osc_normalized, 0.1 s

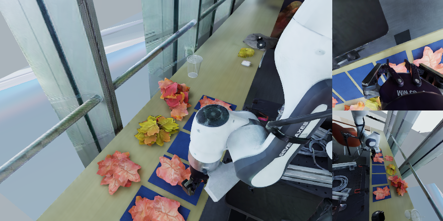R 407 310 40, 0 -1 -100, 35 94 -1, 57. Camera 345 637 682, 37 -64 -68, -87 -50 0

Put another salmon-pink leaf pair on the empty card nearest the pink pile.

[-0.002, -0.002, -0.017, 0.000, 0.000, 0.000, 0.19]
